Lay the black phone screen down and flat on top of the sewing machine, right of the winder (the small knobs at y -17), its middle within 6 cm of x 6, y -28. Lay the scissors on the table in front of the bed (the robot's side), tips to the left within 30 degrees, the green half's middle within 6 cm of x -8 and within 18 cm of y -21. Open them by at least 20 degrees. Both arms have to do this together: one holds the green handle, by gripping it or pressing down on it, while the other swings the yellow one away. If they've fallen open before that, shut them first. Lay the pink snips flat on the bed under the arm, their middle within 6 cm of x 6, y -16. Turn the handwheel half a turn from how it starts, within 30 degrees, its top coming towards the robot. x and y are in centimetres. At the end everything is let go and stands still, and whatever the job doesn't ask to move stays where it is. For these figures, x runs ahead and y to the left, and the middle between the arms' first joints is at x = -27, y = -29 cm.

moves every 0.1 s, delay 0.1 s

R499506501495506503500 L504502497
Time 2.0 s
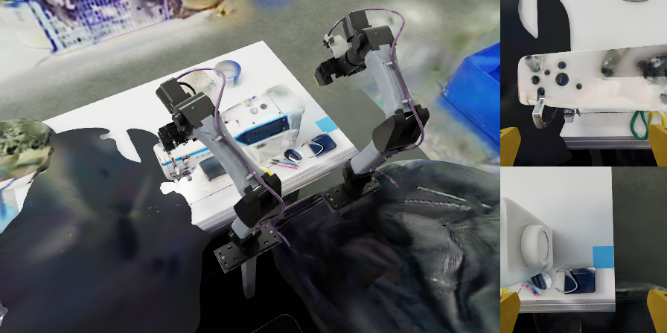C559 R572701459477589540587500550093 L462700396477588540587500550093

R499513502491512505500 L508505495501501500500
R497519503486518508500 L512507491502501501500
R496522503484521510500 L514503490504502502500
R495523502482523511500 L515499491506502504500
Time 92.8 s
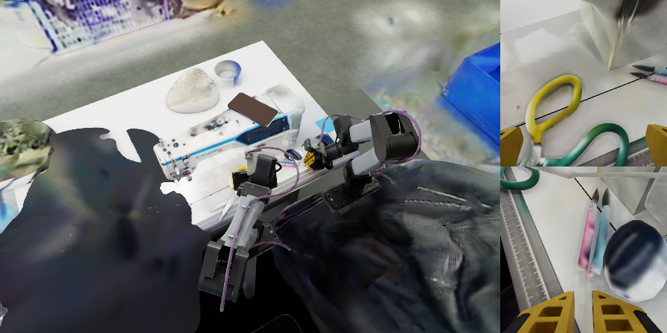C559 R557772419423563494495503600009 L510755398488570571599500516089

R503501506503501497500
R501499505
R500498504
R500498502
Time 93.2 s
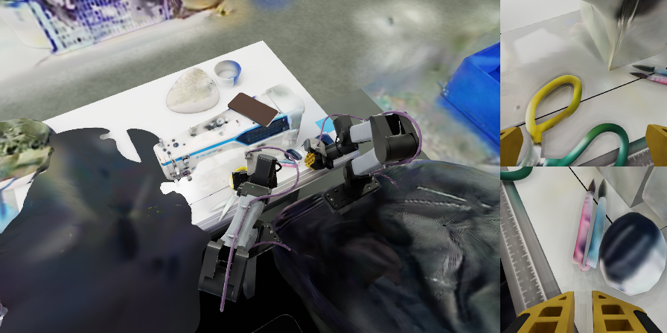C559 R558773420425566496496500600009 L510755398488570571599500516089

R499499502
R499499501
R499499501
hold
hold
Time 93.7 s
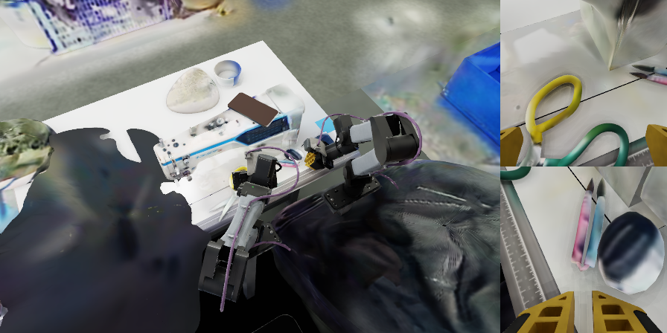C559 R558773420425566496496501600009 L510755398488570571599500516089

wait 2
R495502500
R490504500
R487506500
R488508498499501501500
R491509496497502502500
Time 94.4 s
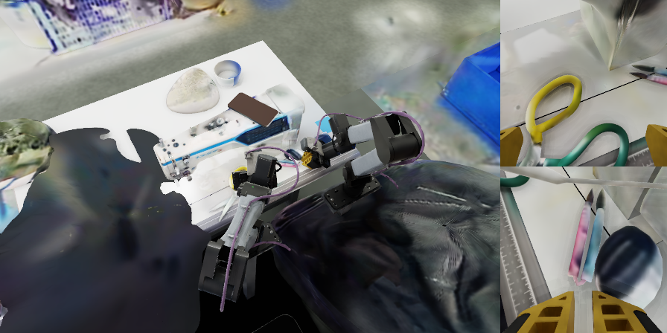C559 R553773420423564496493499600009 L510755398488570571599500516089

R492508495496502502500
R491506493496501505500
R490504491495499507500
R490503488494498509500
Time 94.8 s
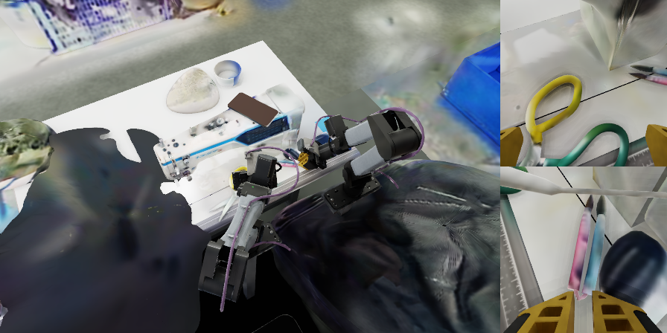C559 R551775420422562495494502600009 L510755398488570571599500516089

R488500487493496512500
R491498488495496510500
R491497487495495510500
R492497487496495510500
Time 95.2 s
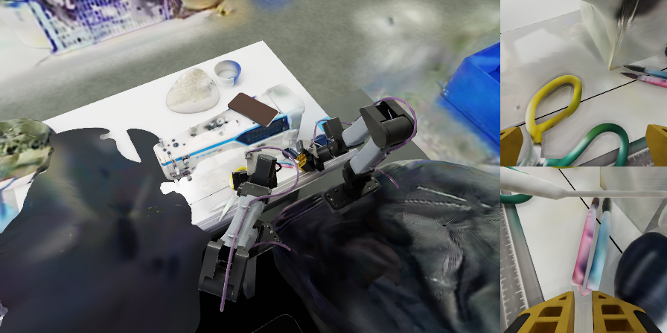C559 R549775418418557491492505600009 L510755398488570571599500516089

R492498486496495510500
R493498484495495510500
R494497483495494509500
R495497485495495508500
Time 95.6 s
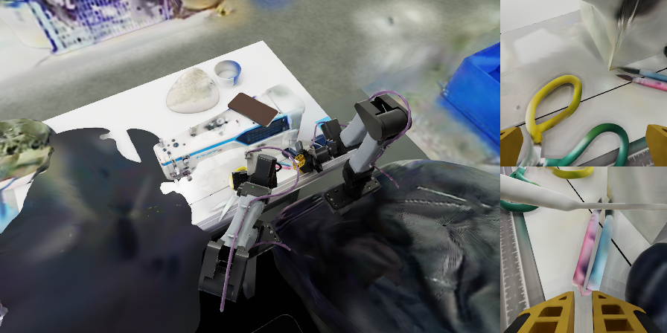C559 R546775416415551486488507599009 L510755398488570571599500516089

R497497486496495507500
R497497487496496506500
R499498488497496505500
R499498488497497504500
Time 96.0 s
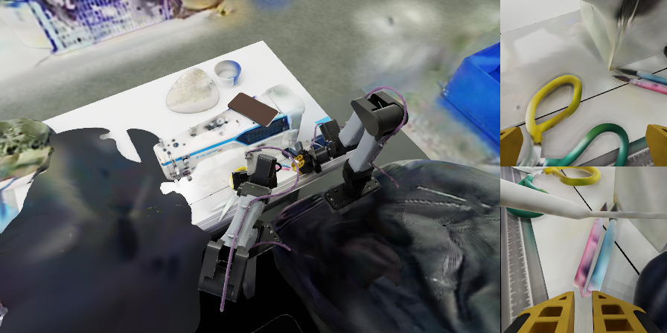C559 R546774416414548484486508599009 L510755398488570571599500516089

R500499489497497503500
R500499489497498503500
R501499489497498503500
R501499489497498503500
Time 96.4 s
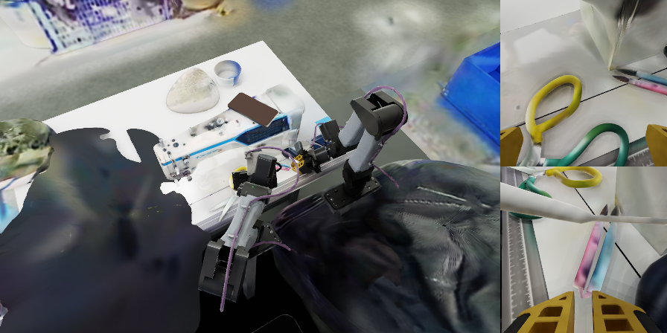C559 R545774415414548483485508599009 L510755398488570571599500516089

R501500490497498502500
R500500494498499502500
R500500497
hold
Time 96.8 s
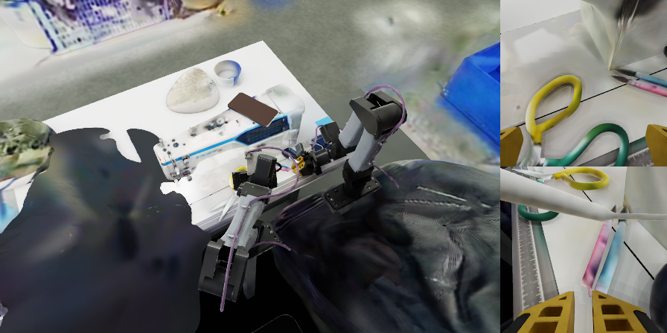C559 R546774413413545481484510598009 L510755398488570571599500516089

hold
hold
hold
hold
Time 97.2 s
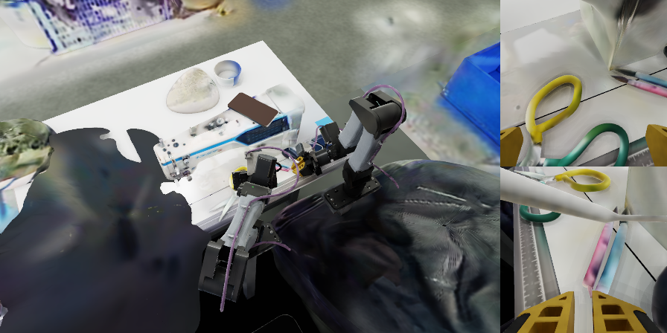C559 R546774413413545481484510598009 L510755398488570571599500516089

R506498501501499498500
R511496502502499497500
R520490503504499494500
R525485506507499491500
R531481507508498487500
